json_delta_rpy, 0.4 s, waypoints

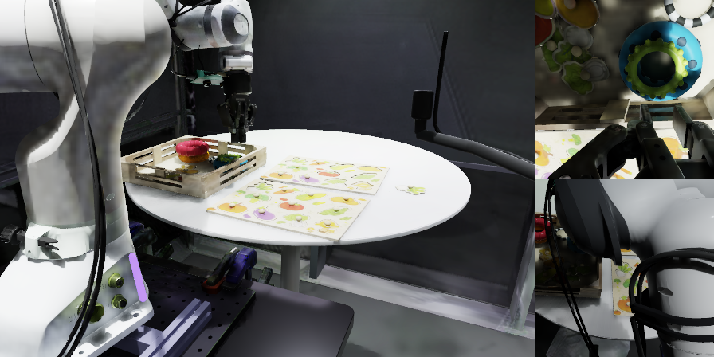R 642 112 93, -17 -9 -98, 96 -23 -14, 27. Camera -346 -408 371, 86 38 -33, 40 -92 0

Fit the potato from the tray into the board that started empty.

{"arm": {"position": {"x": -66.9, "y": 94.3, "z": 4.7}, "rotation": {"roll": -5.5, "pitch": 0.8, "yaw": -14.4}}}
